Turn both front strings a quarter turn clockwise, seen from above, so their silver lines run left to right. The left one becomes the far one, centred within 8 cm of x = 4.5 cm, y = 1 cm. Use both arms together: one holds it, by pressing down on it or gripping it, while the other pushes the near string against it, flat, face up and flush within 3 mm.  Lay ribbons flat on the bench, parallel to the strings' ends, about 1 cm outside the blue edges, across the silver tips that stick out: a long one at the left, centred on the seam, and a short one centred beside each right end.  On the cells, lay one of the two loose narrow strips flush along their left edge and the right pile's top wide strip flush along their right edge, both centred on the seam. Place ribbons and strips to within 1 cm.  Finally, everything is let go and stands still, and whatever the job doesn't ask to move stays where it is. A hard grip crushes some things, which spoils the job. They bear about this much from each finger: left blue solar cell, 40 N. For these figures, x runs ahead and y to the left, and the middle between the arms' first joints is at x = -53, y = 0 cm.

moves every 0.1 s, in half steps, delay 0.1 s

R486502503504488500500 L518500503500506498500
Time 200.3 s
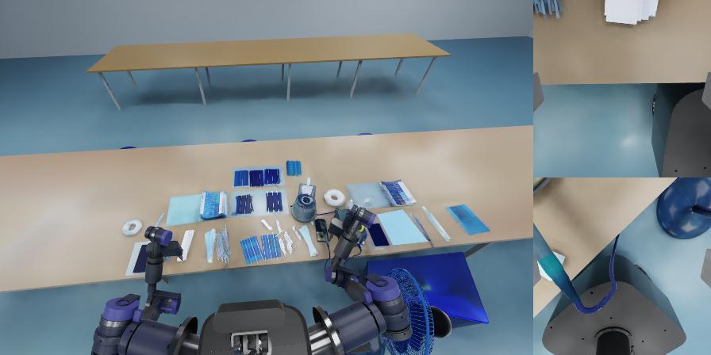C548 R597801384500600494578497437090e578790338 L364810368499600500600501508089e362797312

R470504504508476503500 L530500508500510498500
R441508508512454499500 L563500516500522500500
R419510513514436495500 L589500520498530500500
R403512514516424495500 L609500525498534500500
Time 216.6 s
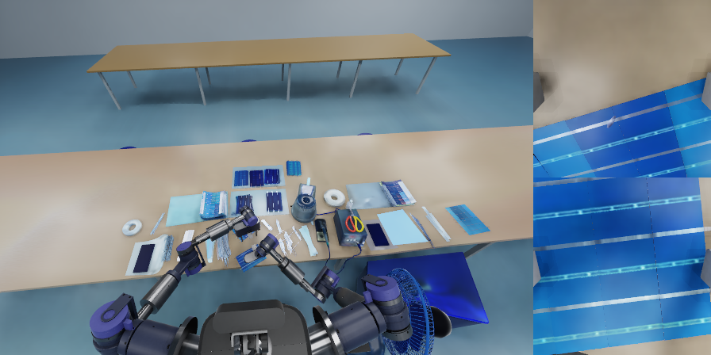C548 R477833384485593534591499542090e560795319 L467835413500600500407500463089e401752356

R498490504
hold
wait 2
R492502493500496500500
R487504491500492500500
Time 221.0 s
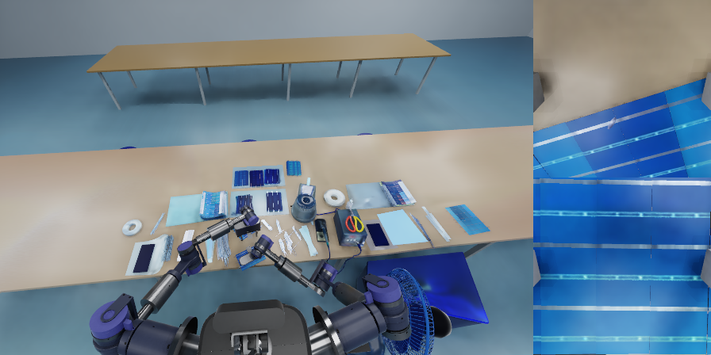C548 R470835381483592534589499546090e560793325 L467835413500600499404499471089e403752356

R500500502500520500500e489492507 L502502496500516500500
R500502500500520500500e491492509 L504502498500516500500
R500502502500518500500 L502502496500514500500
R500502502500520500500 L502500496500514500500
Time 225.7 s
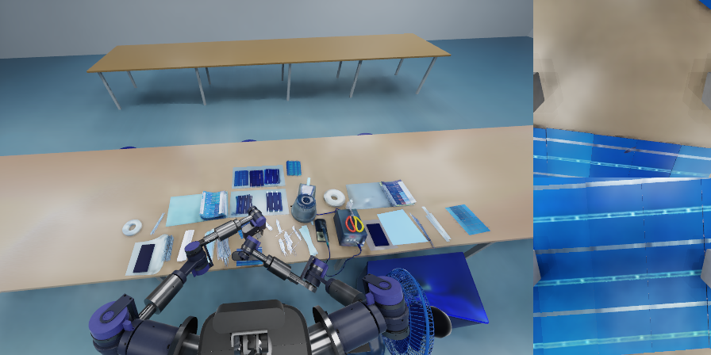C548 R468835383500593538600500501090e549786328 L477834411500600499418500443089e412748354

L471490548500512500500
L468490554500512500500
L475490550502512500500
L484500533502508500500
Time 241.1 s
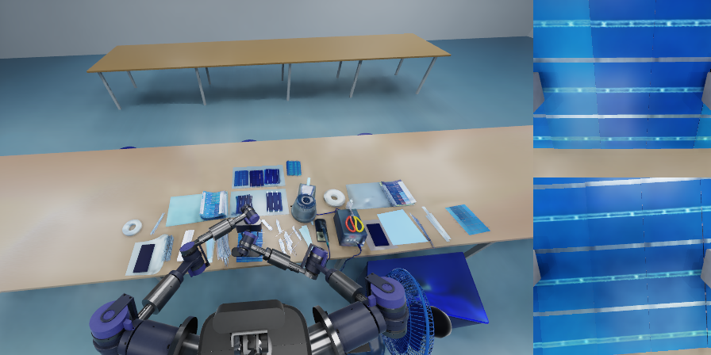C548 R468834387502593537600499497090e551779341 L468835416500600500400500498089e405751355

R515454509 L482456497
R530472506498500502500 L468470496
R566470508494498502500 L433468489500496502460
R592458510492496501500e565524514 L405458486500492500460
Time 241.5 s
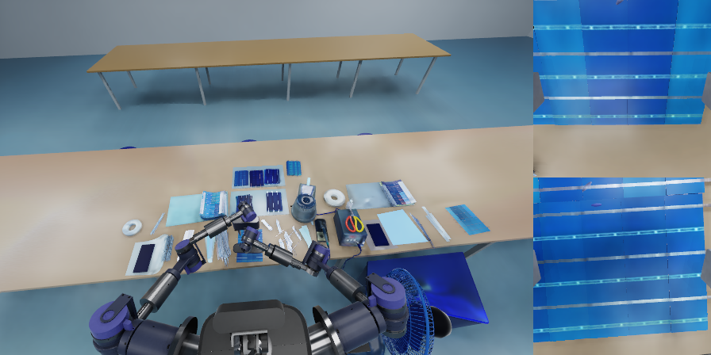C548 R473825389501593536600499498090e555778344 L463826414501600500400501498080e397751357

R611468513486484499460e583528514 L381472484500478500463
R615478512480472499460 L373488481500468500480
R623490514476464496476 L377498482500468500492
R627498515472456494494 L379506480500466502500
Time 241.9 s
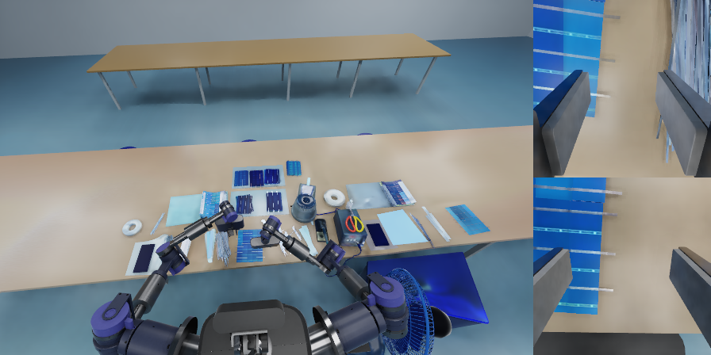C548 R496819391497597524599499516053e572782349 L439821410501600500402501480035e374756356

R619500514472456492500 L413506484500474502500
R617500514475460490500e567494517 L443504490500484500500e459522477
R585500512482472493500e540498507 L474502496500492500500e485516487
R552500505488484495500 L494500500
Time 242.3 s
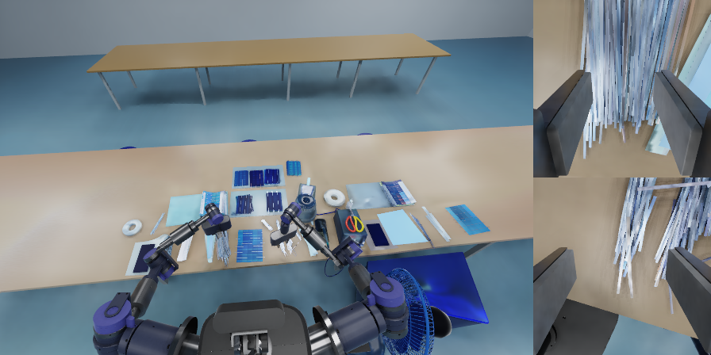C548 R520819393498600504589500546050e589781354 L423821408501600500407500464034e361761351

R524500502494492498500
R506500502
hold
hold
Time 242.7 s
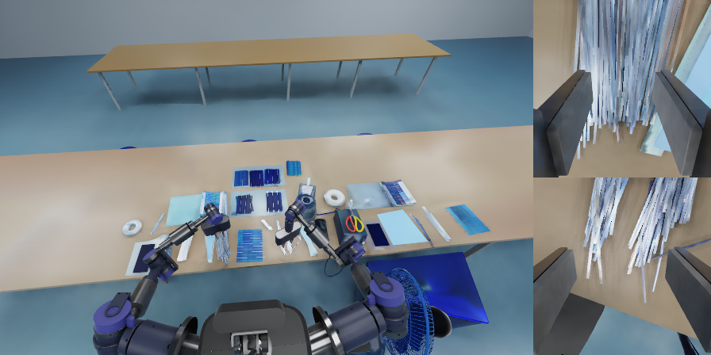C548 R526819393500600500586500551050e592780355 L423821408501600500407500464034e360762351

R490512499500500500461 L500512506500502500477
R482524499500502498461 L497524514500504500477
R478538497500502498479 L495540520500504500492
R476548496500502500500 L497550522500506500500
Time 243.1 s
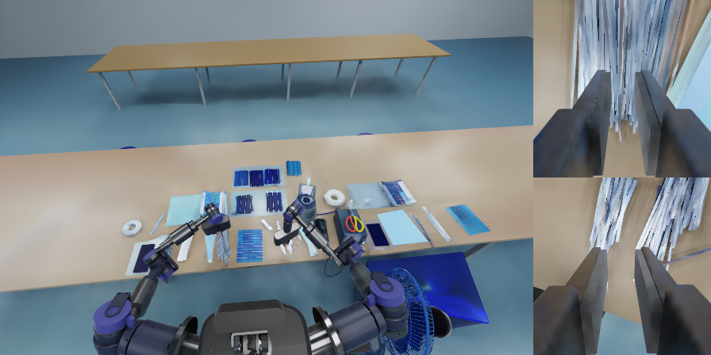C548 R523823393500600500586499550014e591781354 L422824410501600500406501465012e361762351

R484536497 L499538512
R494522498 L500520504
R500510500 L500510500
hold
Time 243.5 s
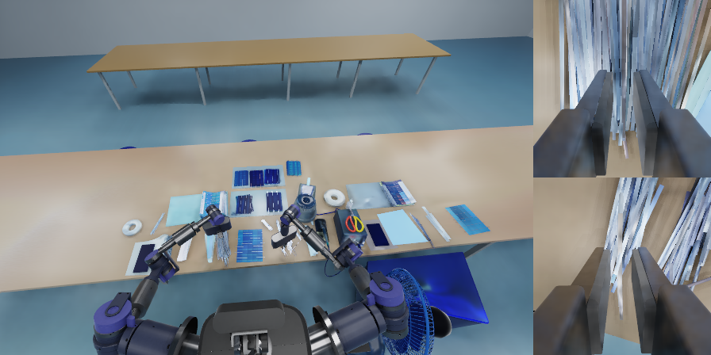C548 R520829393500600500587500550012e589783352 L422831412501600500406501467011e362763350

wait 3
R500502500
R500504500
hold
R500504500
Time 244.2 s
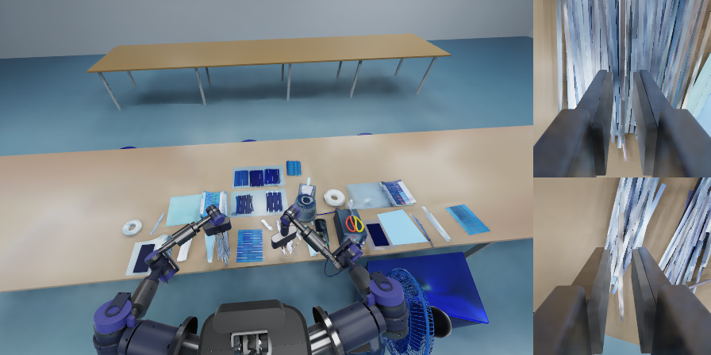C548 R520830393500600500587500550011e590783352 L422831412501600500405501467011e362763350

R500504500
R500504500
R500506500
R500504500
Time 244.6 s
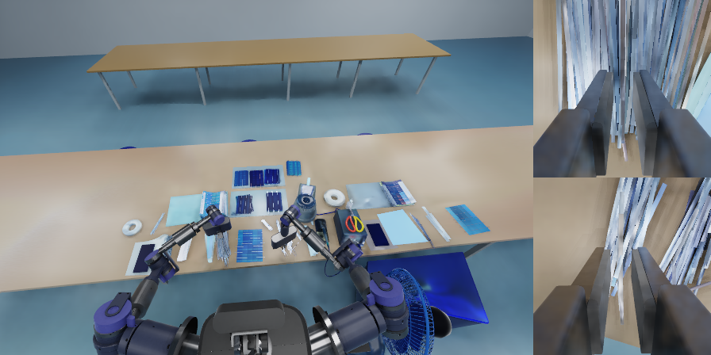C548 R520830393500600500587500549011e590783352 L422831412501600500405501467011e362763350

R500504500
R500504500
hold
R500504500
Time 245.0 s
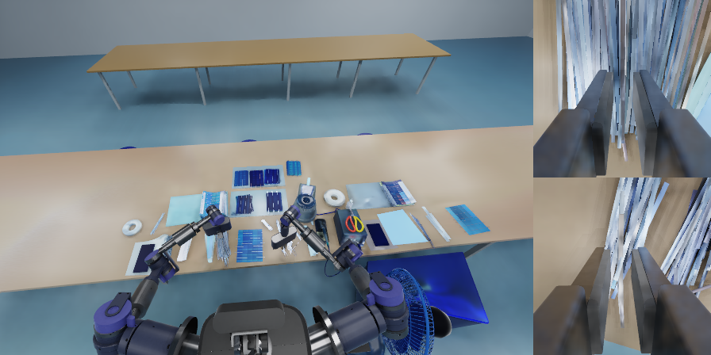C548 R520831393500600500587500549011e590784351 L422831412501600500405501467011e362763350

R500504500
R502504500
R500504500
R500500500
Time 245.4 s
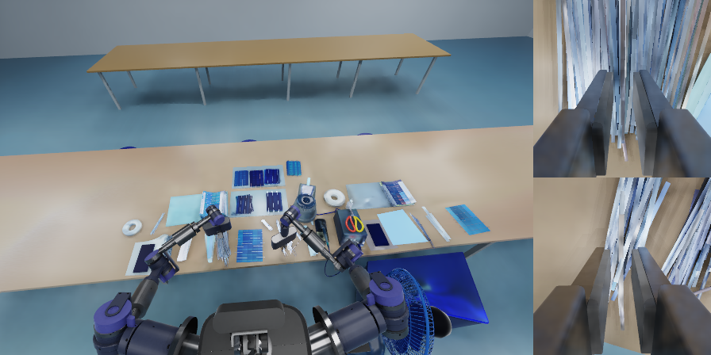C548 R520832393500600500587500549011e590784351 L422831412501600500405501467011e362763350

R500500500
hold
hold
R500500500500500500489
R500500500500500500489
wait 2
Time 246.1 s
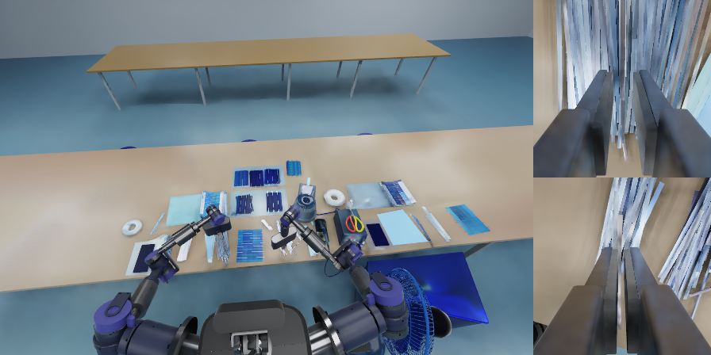C548 R520832393500600500587500549003e590784351 L422831412501600500405501467011e362763350

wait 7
L500502502
hold
L500502500
L500504500
L498506502
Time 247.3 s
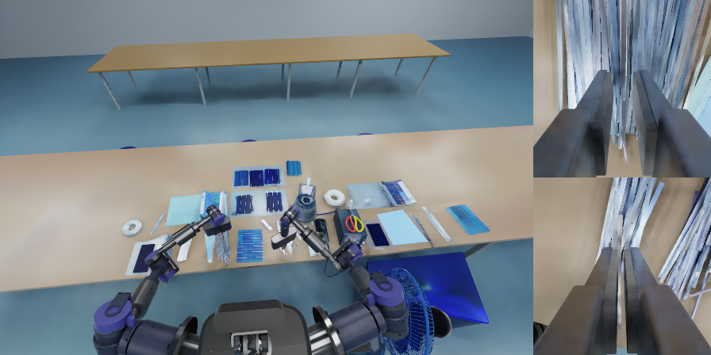C548 R520832393500600500587500549003e590784351 L422832412501600500405501467011e362763350

hold
L500504500
L500504500
hold
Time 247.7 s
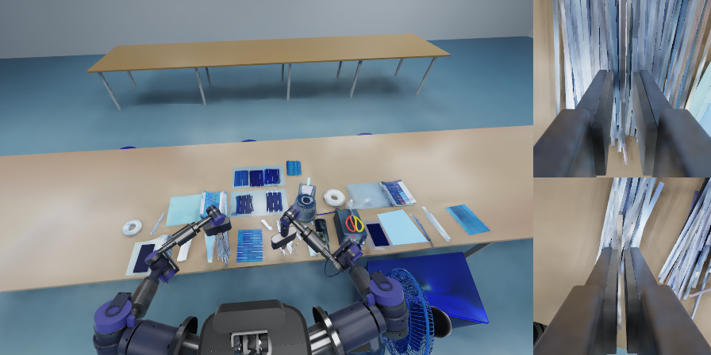C548 R520832393500600500587500549003e590784351 L422833412501600500405501467011e362763350

L500504500
L500504500
L500504500
hold
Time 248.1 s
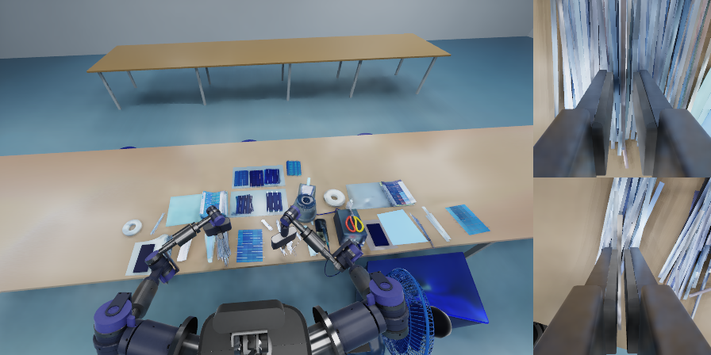C548 R520832393500600500587500549003e590784351 L422833412501600500405501467011e362764350

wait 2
L500498500
L500496500
hold
L498500500500500500489
L498500500500500500489
hold
